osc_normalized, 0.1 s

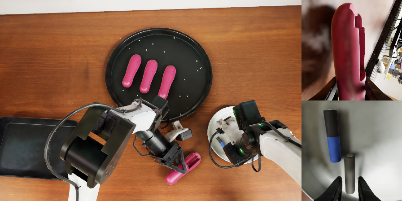R 216 -193 19, 3 6 -100, 52 -86 -3, 18. L 170 -22 32, -58 -62 -53, -28 -45 85, 28. Camera 29 37 925, 37 3 -93, 0 -100 -3

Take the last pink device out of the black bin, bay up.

[0.000, 0.000, 0.000, 0.000, 0.000, 0.000, 0.59, 0.000, 0.000, 0.000, -0.003, 0.005, 0.001, 0.64]
